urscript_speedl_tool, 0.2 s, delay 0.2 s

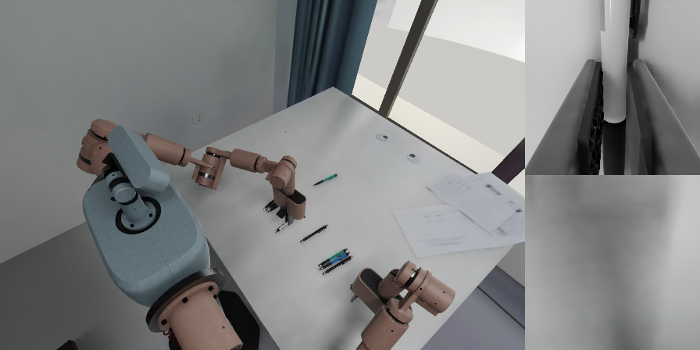R 324 955 242, 0 100 1, 62 1 -78, 82. L 111 1023 606, 8 99 -9, -66 12 74, 9. Camera 1038, 0 77 64, 100 0 0

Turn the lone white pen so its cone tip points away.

speedl(in_tool([0.000, 0.000, 0.000, 0.00, 0.00, 0.00]), a=5) # right
rq_move(4) # right
speedl(in_tool([0.000, 0.000, 0.000, -0.01, -0.01, 0.00]), a=5) # left
rq_move(179) # left
